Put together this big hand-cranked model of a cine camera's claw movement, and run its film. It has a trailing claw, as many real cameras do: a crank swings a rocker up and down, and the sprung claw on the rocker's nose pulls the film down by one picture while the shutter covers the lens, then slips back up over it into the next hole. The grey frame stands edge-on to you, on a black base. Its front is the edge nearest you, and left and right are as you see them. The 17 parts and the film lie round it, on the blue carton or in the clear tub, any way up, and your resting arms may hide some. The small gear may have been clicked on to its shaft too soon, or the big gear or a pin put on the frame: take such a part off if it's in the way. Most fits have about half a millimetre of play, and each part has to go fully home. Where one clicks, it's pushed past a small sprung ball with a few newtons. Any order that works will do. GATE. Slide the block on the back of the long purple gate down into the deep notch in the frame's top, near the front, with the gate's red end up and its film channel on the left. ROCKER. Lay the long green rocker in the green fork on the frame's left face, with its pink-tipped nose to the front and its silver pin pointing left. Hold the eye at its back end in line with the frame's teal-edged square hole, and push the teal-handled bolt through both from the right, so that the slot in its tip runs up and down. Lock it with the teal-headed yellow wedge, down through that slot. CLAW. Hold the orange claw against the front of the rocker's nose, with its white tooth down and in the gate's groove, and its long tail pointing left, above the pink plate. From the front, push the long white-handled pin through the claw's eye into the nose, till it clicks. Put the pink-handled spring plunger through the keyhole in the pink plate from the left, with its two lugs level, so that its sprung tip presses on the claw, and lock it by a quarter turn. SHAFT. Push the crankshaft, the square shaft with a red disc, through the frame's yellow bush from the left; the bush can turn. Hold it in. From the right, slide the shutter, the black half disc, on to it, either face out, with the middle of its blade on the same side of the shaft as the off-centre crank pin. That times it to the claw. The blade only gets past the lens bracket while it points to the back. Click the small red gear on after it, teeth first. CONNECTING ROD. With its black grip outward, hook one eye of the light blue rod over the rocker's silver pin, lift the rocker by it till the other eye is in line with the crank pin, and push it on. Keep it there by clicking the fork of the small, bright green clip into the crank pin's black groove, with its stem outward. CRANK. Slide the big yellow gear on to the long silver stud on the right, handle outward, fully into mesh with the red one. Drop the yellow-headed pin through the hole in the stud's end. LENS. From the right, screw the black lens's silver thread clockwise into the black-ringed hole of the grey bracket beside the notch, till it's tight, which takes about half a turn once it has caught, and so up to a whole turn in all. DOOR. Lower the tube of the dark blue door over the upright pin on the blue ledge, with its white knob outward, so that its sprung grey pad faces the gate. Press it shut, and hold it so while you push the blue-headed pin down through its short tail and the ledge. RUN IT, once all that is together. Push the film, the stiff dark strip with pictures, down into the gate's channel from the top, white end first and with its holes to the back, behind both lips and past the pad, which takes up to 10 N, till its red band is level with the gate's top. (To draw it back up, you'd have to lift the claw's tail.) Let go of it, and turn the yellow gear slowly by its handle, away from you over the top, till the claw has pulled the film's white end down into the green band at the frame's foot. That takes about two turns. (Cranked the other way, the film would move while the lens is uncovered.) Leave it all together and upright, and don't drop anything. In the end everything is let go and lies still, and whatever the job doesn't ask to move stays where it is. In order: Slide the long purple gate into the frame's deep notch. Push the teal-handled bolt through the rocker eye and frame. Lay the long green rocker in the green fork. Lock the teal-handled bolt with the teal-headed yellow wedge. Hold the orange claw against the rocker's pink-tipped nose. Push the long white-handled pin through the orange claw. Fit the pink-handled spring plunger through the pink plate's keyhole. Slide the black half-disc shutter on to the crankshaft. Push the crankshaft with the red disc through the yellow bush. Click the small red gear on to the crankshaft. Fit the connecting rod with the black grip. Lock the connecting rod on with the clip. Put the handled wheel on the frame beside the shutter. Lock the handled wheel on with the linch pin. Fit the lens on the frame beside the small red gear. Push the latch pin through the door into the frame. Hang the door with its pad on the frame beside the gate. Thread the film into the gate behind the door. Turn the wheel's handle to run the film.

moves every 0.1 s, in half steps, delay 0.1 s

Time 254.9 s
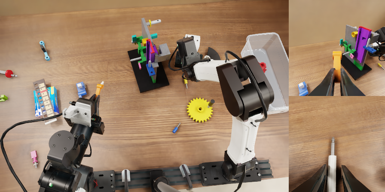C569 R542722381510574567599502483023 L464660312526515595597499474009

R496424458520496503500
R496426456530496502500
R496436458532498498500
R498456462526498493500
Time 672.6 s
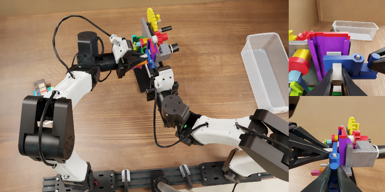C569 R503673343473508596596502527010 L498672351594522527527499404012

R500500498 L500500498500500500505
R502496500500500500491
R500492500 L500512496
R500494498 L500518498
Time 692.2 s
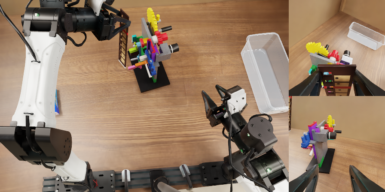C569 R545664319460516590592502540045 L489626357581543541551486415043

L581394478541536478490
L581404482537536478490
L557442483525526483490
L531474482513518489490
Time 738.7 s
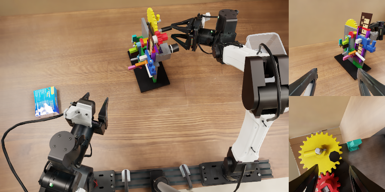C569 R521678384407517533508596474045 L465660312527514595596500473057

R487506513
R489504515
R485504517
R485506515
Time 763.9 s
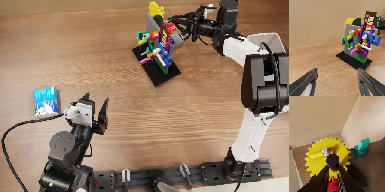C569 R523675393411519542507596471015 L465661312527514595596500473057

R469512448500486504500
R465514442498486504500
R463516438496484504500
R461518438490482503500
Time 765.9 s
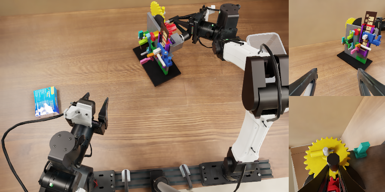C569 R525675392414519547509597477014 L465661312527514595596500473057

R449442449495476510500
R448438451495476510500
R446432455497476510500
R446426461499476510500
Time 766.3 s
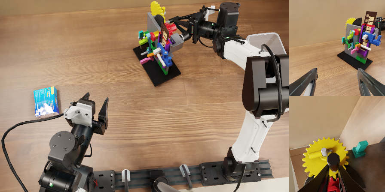C569 R525675392414522546510596473014 L465661312527514595596500473057

R444420465501476510500
R443416471505476510500
R443416471509476513500
R443416477511478513500
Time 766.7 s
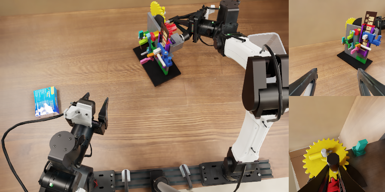C569 R525674392413523544510594469014 L465661312527514595596500473057

R441416483511480511500
R441416485511480511500
R440416491513480511500
R438414499515480511500
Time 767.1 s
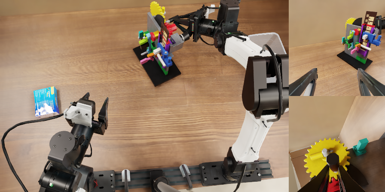C569 R525674393413524543509594467014 L465661312527514595596500473057

R436416503516482509500
R434416505516482509500
R433420509516486507500
R433424513516488507500
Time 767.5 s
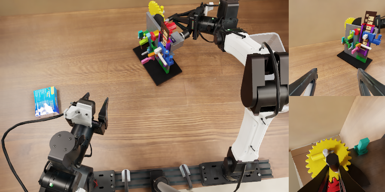C569 R523673394411522539509594467015 L465661312527514595596500473057

R437426509516490505500
R437428509514492505500
R437432513514494505500
R437434513514496505500
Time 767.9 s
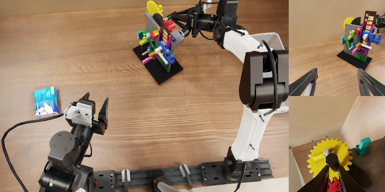C569 R523673395409520536508594467015 L465661312527514595596500473057

R439438515514498503500
R439442519514500503500
R439444519512500501500
R439444517512502501500
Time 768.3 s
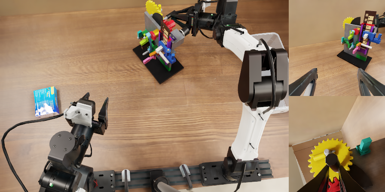C569 R522673396408519534508594468015 L465661312527514595596500473057

R439442513512504501500
R439444513512504501500
R439444513512504501500
R439444513512504501500
R439444513512504501500
R439444513512504501500
R439444513512504499500
R439452515512504501500
R439458517512504501500
R437466519510504499500
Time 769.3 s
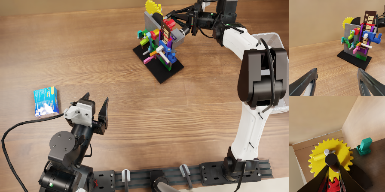C569 R522673397407518533507595469015 L465661312527514595596500473057

R437474519508504498500
R437480521508504498500
R435486521508506498500
R435492521508506496500
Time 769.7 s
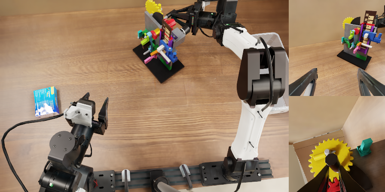C569 R523673398407516532506595470015 L465661312527514595596500473057

R433492521506508496500
R433492519504508494500
R431494516504508494500
R429496516502508494500
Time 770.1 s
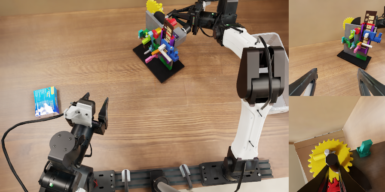C569 R523674399407516532506595471015 L465661312527514595596500473057

R427500516500508494500
R427504516500508494500
R423502514502508494500
R421502512504506494500
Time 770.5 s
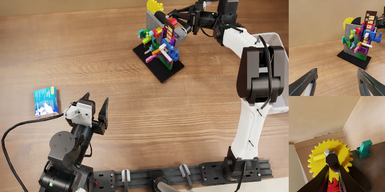C569 R524674399407516532506595471015 L465661312527514595596500473057

R421504512504506494500
R419508510504506494500
R419512508502508494500
R420516504500508494500
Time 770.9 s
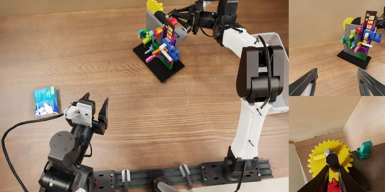C569 R524674399406514532506596473015 L465661312527514595596500473057

R426520500498508494500
R432526498496510494500
R432526498496510494500
R432530490494508494500
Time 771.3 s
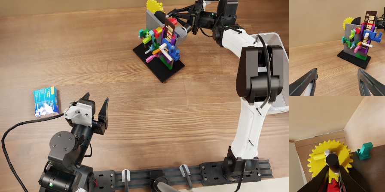C569 R524674400407513533505597476015 L465661312527514595596500473057

R435536485492508494500
R435536485490508493500
R435538479486506493500
R437542473484506493500
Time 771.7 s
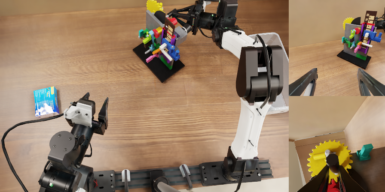C569 R524674400407512534505598479015 L465661312527514595596500473057

R435542471484506493500
R438544465484504495500
R438546457484500495500
R436546457482498497500
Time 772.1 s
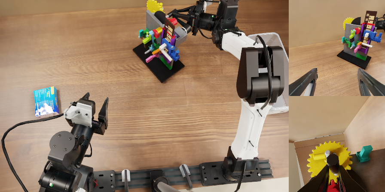C569 R524674400409513538506598481015 L465661312527514595596500473057

R436546451480496497500
R437546445478494499500
R439544439478492499500
R439542433478490499500
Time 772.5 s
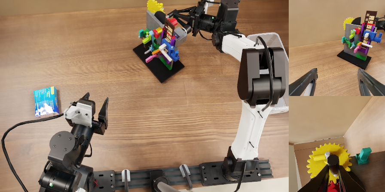C569 R525675399411513543506598482015 L465661312527514595596500473057

R500500500500500500500
R500500500500500500500
R492500498
R492502498
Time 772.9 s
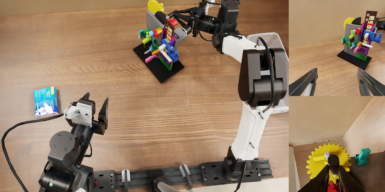C569 R525675399411514544507598482014 L465661312527514595596500473057

R492500498
R484504497496496500500
R476506497494496502500
R470508498494494502500
R464510498492492502500
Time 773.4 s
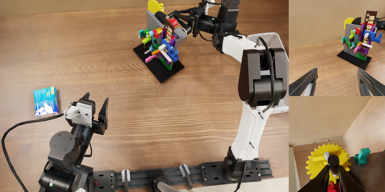C569 R525675399411514544507598481014 L465661312527514595596500473057

R458510498492492502500
R452506497492492502500
R446504495492490502500
R442500495492488502500
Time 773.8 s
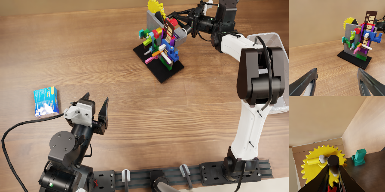C569 R524678400411517542507597477014 L465661312527514595596500473057

R436496491494486504500
R435492487496486504500
R431490482494484504500
R435488479496482506500
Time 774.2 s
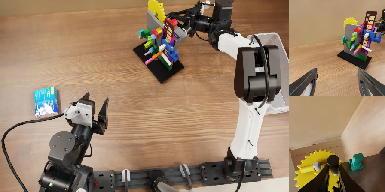C569 R522680403411519543508596473014 L465661312527514595596500473057

R439486475498482506500
R440488469498482506500
R442490467498482506500
R442494463498482506500
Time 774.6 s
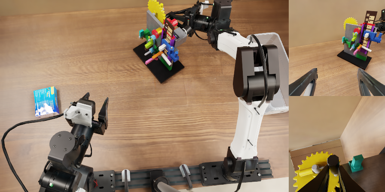C569 R522681403412519543508596473014 L465661312527514595596500473057

R442498459496482506500
R448500457496482506500
R454502456496482506500
R455504450494482506500
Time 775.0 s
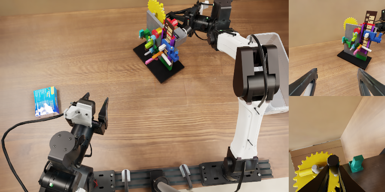C569 R522681403412518543507596474014 L465661312527514595596500473057

R455508444494482504500
R455508438492480504500
R456510432492480504500
R456510428492478506500
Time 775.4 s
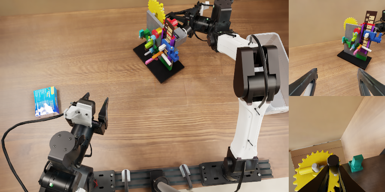C569 R522680402412517545507597476014 L465661312527514595596500473057

R456510422490476505500
R458512420488476505500
R460512416486476505500
R460510414486474507500
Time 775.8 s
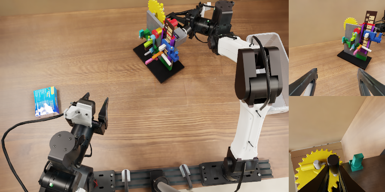C569 R524682400414518547507597476012 L465661312527514595596500473057

R456496416492472508495
R450480419498470508495
R448466417502468506495
R500500500500500500500
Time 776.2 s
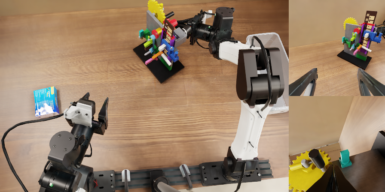C569 R526686398415521548506595469000 L465661312527514595596500473057

R500500500500500500500
R494496498
R494496498
R494494498
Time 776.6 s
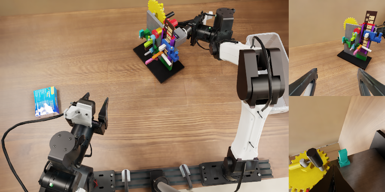C569 R526687398415521548506595469000 L465661312527514595596500473057

R504498504
R515502511
R523504517
R531510522
R545520528
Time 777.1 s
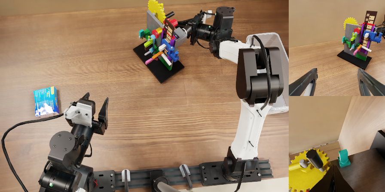C569 R526687399414521546506595469000 L465661312527514595596500473057

R550528533
R539536514504492494500
R526540493507482490500
R511532473515470487500
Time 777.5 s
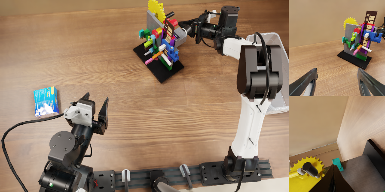C569 R532694402413524543509594466000 L465661312527514595596500473057

R502522464523462485500
R498516464529460485500
R500512466533460486500
R496512468535462488500
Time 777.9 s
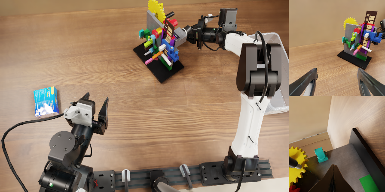C569 R531699394408530524521592467000 L465661312527514595596500473057

R493510472539462490500
R493512476539464490500
R495514478539464490500
R497518478539464490500
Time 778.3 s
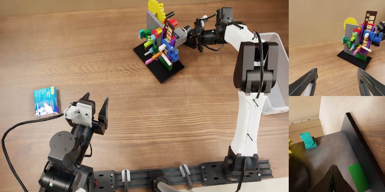C569 R530702388406534509531592476000 L465661312527514595596500473057

R497520476539464490500
R483524473536470492500
R471526472532478492500
R468524470520484493500
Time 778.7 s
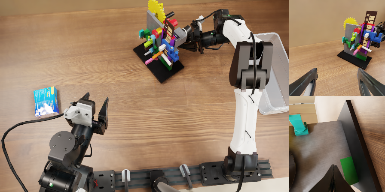C569 R528704384406535499535593495000 L465661312527514595596500473057

R470524464506490494500
R477510473504496494500
R483498477
R487484481
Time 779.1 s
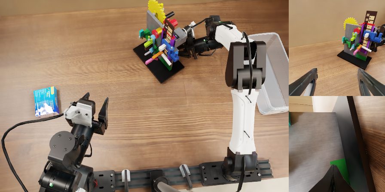C569 R524712379407537496537593499000 L465661312527514595596500473057

R487476485
R487476487
R487480485
R489482483
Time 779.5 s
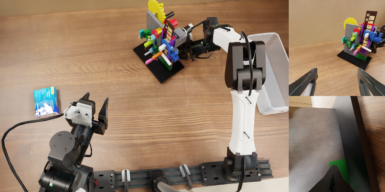C569 R521712378407537496537593500000 L465661312527514595596500473057

R493480488
R496478492
R500476494
R500476494
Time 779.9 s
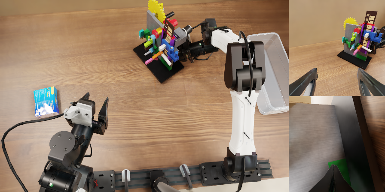C569 R520712377407537495537593499000 L465661312527514595596500473057

R500476496
R500476496
R500480498
R498488498
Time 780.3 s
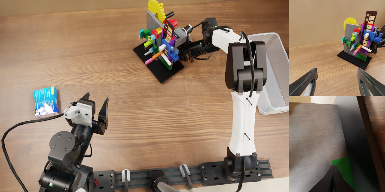C569 R520709377408538496538593500000 L465661312527514595596500473057

hold
R500506498
R500504498
hold
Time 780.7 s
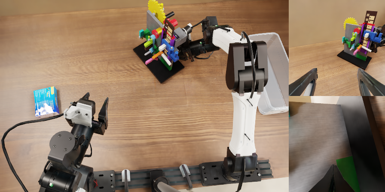C569 R520709376408539496539592499000 L465661312527514595596500473057

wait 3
R494504496
R488506491
R489502489
R487494487496500502500
R485490485
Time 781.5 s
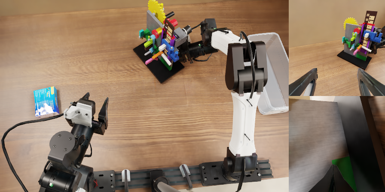C569 R519711376408539497539592500000 L465661312527514595596500473057

R483490485
R479490481496498504500
R473490477494496504500
R468490470492494506500
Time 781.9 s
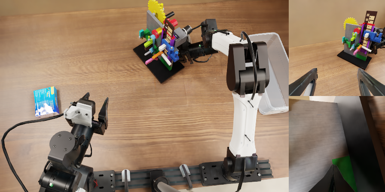C569 R520711375408540500540592500000 L465661312527514595596500473057

R464490466492494506500
R458490460492492508500
R454488456489490509500
R448488451487488511500
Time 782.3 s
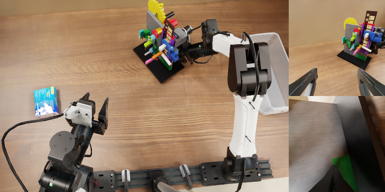C569 R520710375409542502542591500000 L465661312527514595596500473057

R445488449487488513500
R439488445487486513500
R435488441487484515500
R431488436485482515500
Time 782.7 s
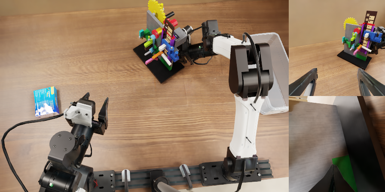C569 R520710375410543506543590501000 L465661312527514595596500473057

R427486432485482517500
R427488432483480517500
R424486426481478519500
R418486424483476519500
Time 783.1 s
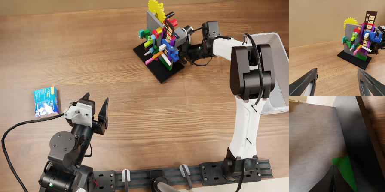C569 R520710375411544508544590501000 L465661312527514595596500473057

R418486422483476521500
R418486422481474521500
R418486422481472523500
R418486424481472523500
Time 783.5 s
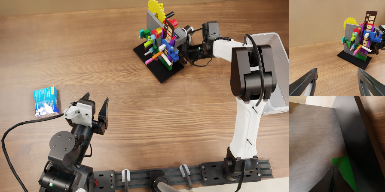C569 R520710375411545510545589501000 L465661312527514595596500473057

R418486424481472523500
R418486424481470523500
R418486424483470523500
R418486424483470523500
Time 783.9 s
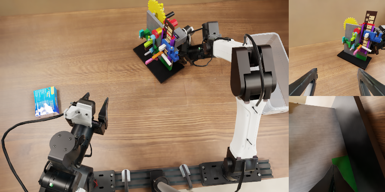C569 R520710375411545510545589500000 L465661312527514595596500473057

R418486424483470523500
R418484430478462529500
R415482435472454535500
R407482433480454539500
R402482429490460544500
R398482421490466540500
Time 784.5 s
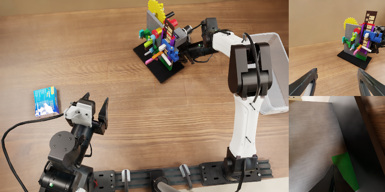C569 R520710375411546501546589497000 L465661312527514595596500473057

R396482420486468537500
R392482412482468539500
R389482406480466537500
R389482404478466535500
